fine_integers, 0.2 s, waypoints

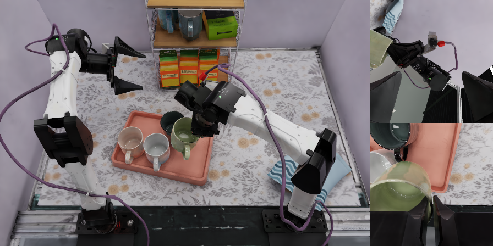R 225 -2 212, 39 10 -91, -9 -99 -14, 5. L 354 171 347, 14 -94 -32, 50 -21 84, 90. Camera -185 26 975, 50 2 -86, 0 -100 -3
22476,-245,21223,-29541,1692,-5976,541,35398,17058,34666,18056,5919,-2312,9040

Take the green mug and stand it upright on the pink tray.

21874,-843,21623,-31170,1965,-5714,0,35253,16992,34982,17955,5865,-2301,9040
